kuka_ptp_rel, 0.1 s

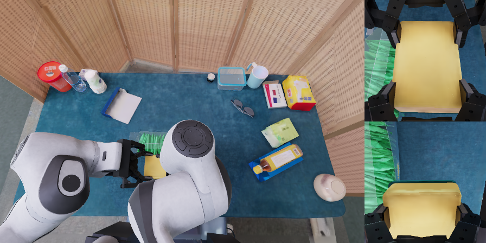R joints 26 -18 11 -149 17 135 64, 331 33 231, -3 16 -99, -99 -10 1, 60. L joints -11 -35 6 -167 -50 131 66, 324 99 236, 8 -64 -77, -99 -12 0, 61. Camera 252 -10 841, 37 3 -93, 11 -99 1

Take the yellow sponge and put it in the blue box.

R: PTP_REL {A1 -0.02, A2 -0.10, A3 0.03, A4 -0.16, A5 -0.07, A6 0.15, A7 0.02}
R: GRIP(84.9)
L: GRIP(20.7)
